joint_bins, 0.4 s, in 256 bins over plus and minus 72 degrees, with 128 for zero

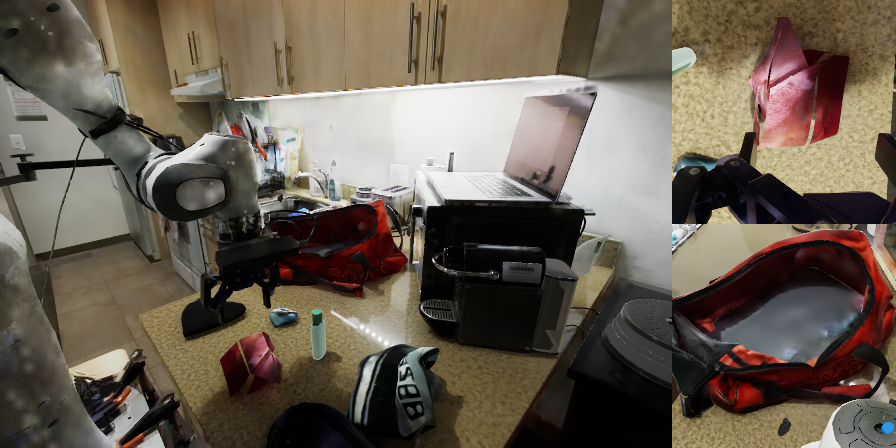R joints 1 -20 3 -168 2 147 -80, 325 21 146, -2 1 -100, -99 13 2, 88. Camera 93 -515 530, 63 70 -33, 74 -67 -2

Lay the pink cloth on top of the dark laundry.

128 149 127 129 127 149 129 255
